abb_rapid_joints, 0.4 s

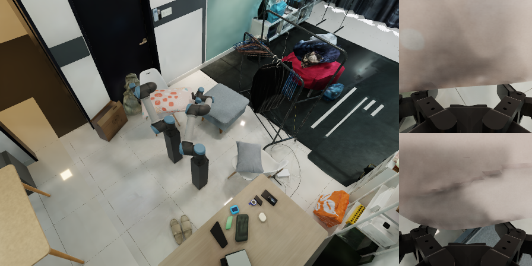R joints -141 -26 53 -124 -71 -107, 535 460 558, -11 34 -93, 55 80 23, 82. L joints -99 -49 90 -128 -98 -248, 3 917 576, 13 -8 -99, -51 -86 0, 85. Camera -817 -1176 2728, 39 45 -80, 75 -66 0
T_ROB_R: MoveAbsJ [-141.1,-26.1,52.7,-124.4,-70.7,-107.1], vmax, fine, tool0;
T_ROB_R: g_MoveTo 82.3;
T_ROB_L: MoveAbsJ [-98.7,-49.2,90.2,-127.7,-98.1,-248.3], vmax, fine, tool0;
T_ROB_L: g_MoveTo 84.7;

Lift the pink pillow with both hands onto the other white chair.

T_ROB_R: MoveAbsJ [-139.1,-24.0,48.4,-122.5,-70.6,-106.8], vmax, fine, tool0;
T_ROB_R: g_MoveTo 82.4;
T_ROB_L: MoveAbsJ [-96.9,-48.0,88.1,-126.8,-98.0,-247.7], vmax, fine, tool0;
T_ROB_L: g_MoveTo 84.6;
